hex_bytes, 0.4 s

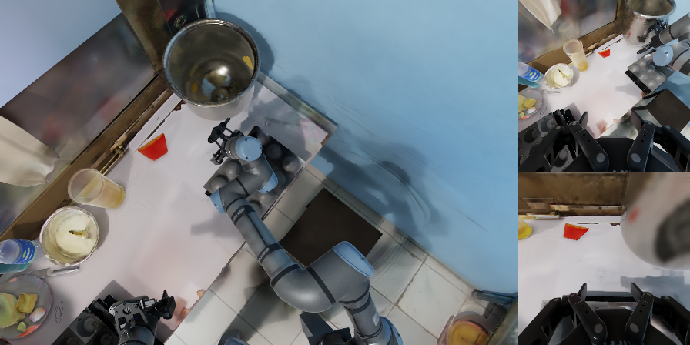R -143 1343 405, -37 88 28, 61 0 79, 88. L -302 1057 -115, -11 88 46, 97 0 24, 88. Camera 1478, 0 98 22, 100 0 0

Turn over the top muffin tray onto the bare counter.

7FC8027FD800800800000800800800800800800000
